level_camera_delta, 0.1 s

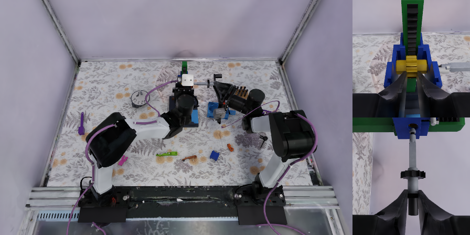R 165 766 613, -86 1 52, -1 -100 0, 16. L 30 756 604, 3 2 100, 100 -1 -3, 15. Camera 958, 0 86 51, 100 0 0

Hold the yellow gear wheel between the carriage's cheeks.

R497500501500500500485 L500500500500500500485
